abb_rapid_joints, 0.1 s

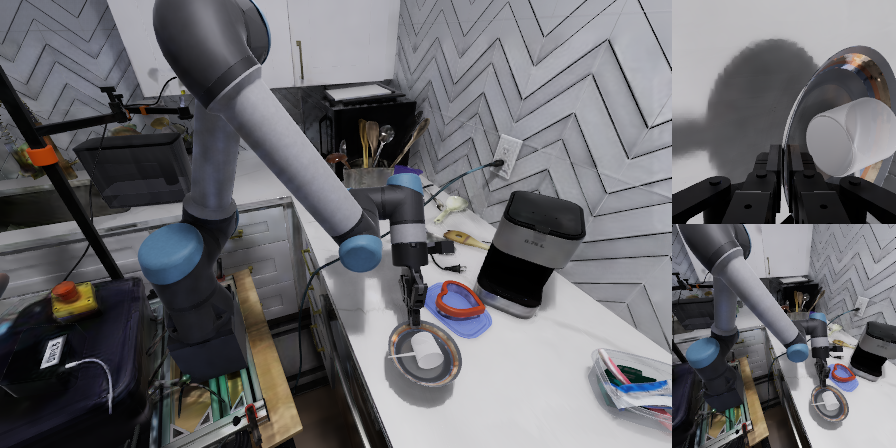R joints -202 -69 124 -150 -132 -9, 445 -216 83, -19 -64 -74, -20 -72 67, 4. Camera 184 -503 574, 25 78 -58, 95 -32 -2
MoveAbsJ [-202.4,-69.2,124.1,-150.4,-131.9,-8.8], vmax, fine, tool0;
g_MoveTo 3.8;

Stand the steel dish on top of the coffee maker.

MoveAbsJ [-200.1,-71.4,118.4,-140.7,-131.9,-5.8], vmax, fine, tool0;
g_MoveTo 0.0;
